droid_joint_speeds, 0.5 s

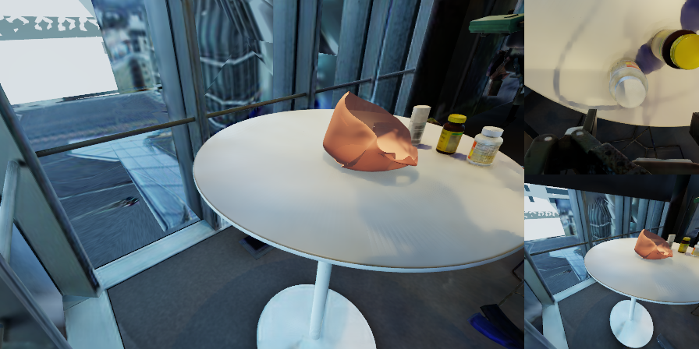R joints -15 8 -13 -123 2 129 101, 490 -256 164, 0 0 -100, 77 -63 0, 86. Camera 275 557 328, 74 -45 -50, -53 -85 -3

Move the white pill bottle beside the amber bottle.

done
